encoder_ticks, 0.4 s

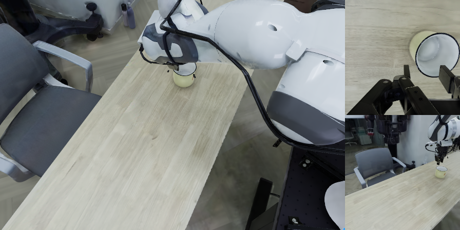R joints 19 50 -47 -97 36 133 140, 632 -264 162, 0 -15 -99, 1 -99 15, 47. Camera 393 349 893, 20 -47 -86, -92 -40 0
2268,2613,1518,943,2454,3565,3639,47

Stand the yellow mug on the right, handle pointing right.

2271,2607,1516,937,2450,3563,3642,47
